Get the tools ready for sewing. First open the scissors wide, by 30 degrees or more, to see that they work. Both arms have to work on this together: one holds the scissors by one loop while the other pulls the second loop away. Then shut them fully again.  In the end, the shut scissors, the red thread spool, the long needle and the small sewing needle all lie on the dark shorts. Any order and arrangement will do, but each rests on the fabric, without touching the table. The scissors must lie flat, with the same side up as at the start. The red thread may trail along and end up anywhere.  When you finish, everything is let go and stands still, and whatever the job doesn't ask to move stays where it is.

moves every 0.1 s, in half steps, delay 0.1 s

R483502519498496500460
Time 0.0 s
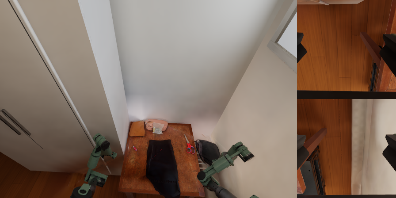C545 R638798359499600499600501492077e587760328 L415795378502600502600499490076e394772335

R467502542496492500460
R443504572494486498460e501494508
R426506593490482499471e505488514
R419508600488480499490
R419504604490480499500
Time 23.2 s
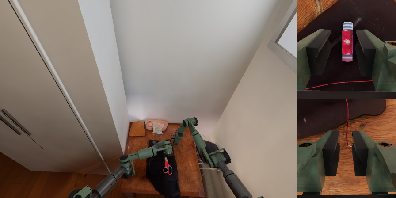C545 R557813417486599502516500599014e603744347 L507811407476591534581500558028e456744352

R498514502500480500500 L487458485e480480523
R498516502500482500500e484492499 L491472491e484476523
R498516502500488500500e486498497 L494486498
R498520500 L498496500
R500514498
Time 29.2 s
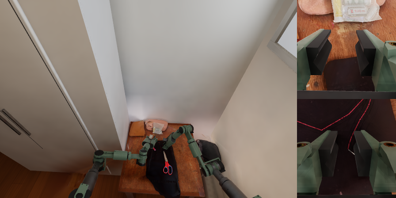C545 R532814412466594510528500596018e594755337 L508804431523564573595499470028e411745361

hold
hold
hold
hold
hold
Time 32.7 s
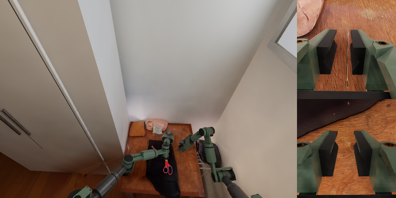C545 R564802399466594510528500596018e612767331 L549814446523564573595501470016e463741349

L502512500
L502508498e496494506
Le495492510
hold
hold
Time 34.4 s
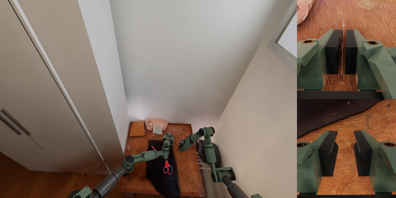C545 R564802399466594510528500596018e612767331 L550817445524564573595500469003e464741349

hold
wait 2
L500482500
L500464500
L498460502
L500464502
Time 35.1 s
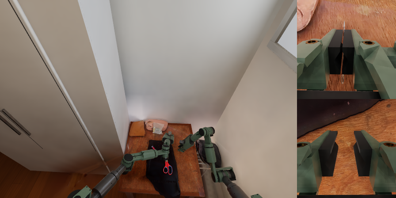C545 R564802399466594510528500596018e612767331 L550813445524564573595500468002e462740351

L500480502
L500494502
hold
hold
L494500476
L491498455
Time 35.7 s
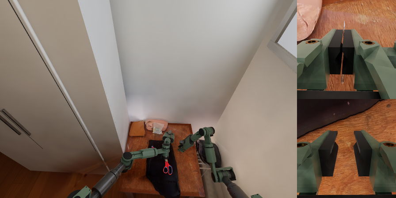C545 R564802399466594510528500596018e612767331 L551809444524564573595500468002e460738353

L485498429
L480500411
L479500403
L477498403
L479500407
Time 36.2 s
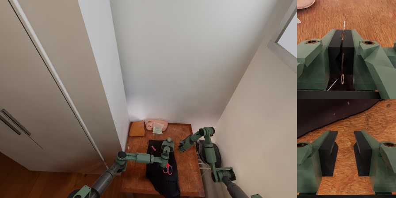C545 R564802399466594510528500596018e612767331 L547808423524564573595500468002e450742355

L480502411
L488518439
L494532466
L497532486
L498528496
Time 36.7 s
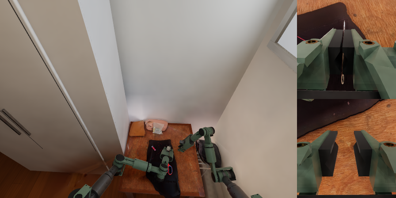C545 R564802399466594510528500596018e612767331 L543813407523564573595501469002e447748353

L500514500500500500516
L500504500500500500516
L500500500500500500513
hold
hold
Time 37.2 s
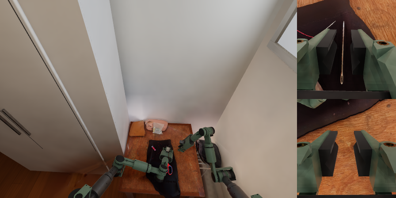C545 R564802399466594510528500596018e612767331 L542815407523564573595501469016e446749353

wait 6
L500480500
L498458500
L468444496500500500523
L435440493500500500523
L405456493500498500517
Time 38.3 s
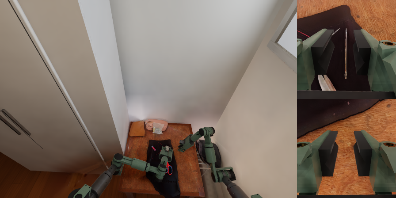C545 R564802399466594510528500596018e612767331 L539806405524564573595500468029e442747355

L389470490
L383478490
L383480488
L385480488e389512494
L387480488e389514486
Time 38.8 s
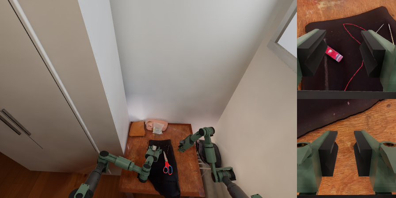C545 R564802399466594510528500596018e612767331 L511798402524564573595500468038e417747360

L403484491
L419486492
L443490494
L460494497e459510483
L482496499e479512485
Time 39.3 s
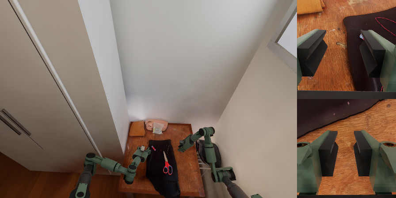C545 R564802399466594510528500596018e612767331 L490794400524564573595501469038e396748357

L494502498
hold
hold
hold
hold
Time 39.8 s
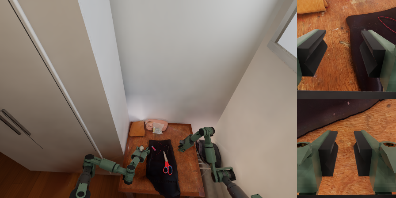C545 R564802399466594510528500596018e612767331 L489794400524564573595500469038e394749355

hold
hold
hold
hold
hold
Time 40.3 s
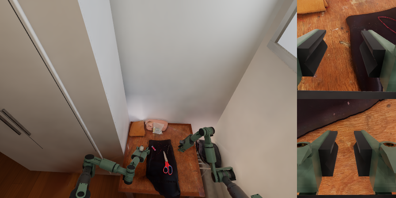C545 R564802399466594510528500596018e612767331 L489794400524564573595500469038e394749355

hold
hold
hold
hold
hold
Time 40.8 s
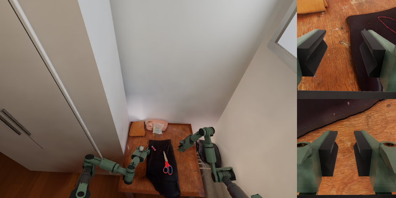C545 R564802399466594510528500596018e612767331 L489794400524564573595501469038e394749355

done
